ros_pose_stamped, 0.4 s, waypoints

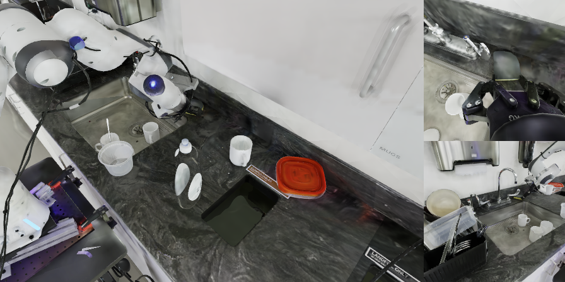R 705 -47 174, 60 20 -78, 34 -94 2, 63. Camera 102 -749 924, 51 49 -71, 70 -72 1
pose: {position: {x: 0.7050, y: -0.0470, z: 0.1745}, orientation: {x: -0.928, y: -0.168, z: -0.330, w: 0.049}}
gripper: {position: 0.0629}

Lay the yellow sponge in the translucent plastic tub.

pose: {position: {x: 0.6923, y: -0.0424, z: 0.1824}, orientation: {x: -0.926, y: -0.177, z: -0.327, w: 0.061}}
gripper: {position: 0.0224}
